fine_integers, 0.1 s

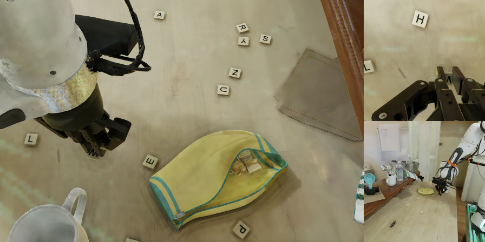R 363 -179 44, 2 -2 -100, 96 -27 2, 17. Camera 503 -414 564, -2 47 -88, 100 1 -2
36280,-17856,4382,24826,18863,92,1728

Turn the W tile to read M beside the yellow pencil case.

37880,-16628,4007,27107,15953,-23,28
